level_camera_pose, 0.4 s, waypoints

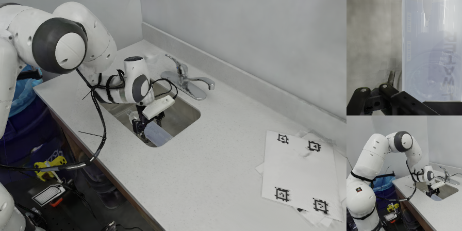R -91 819 734, 14 98 -15, -72 0 -70, 88. Camera 690, 0 70 72, 100 0 0
R477705434514598485428500430088

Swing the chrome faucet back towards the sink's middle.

R477666433514598485428500431088
